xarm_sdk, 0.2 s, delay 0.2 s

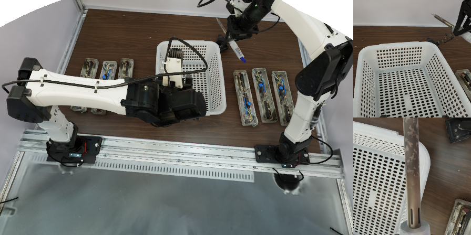R 370 -173 209, 18 27 -94, 31 -93 -21, 23. L 158 4 266, 90 -21 -38, -18 -98 11, 43. Camera -201 4 776, 40 1 -92, 5 -100 1
right.set_servo_cartesian([370.5, -172.8, 209.4, -167.7, -14.7, 15.3])
right.set_gripper_position(216)
left.set_servo_cartesian([157.9, 3.6, 266.1, 163.8, -66.9, 4.4])
left.set_gripper_position(413)

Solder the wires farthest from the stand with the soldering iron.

right.set_servo_cartesian([344.2, -108.0, 221.5, -152.2, -8.3, -6.6])
right.set_gripper_position(0)
left.set_gripper_position(412)
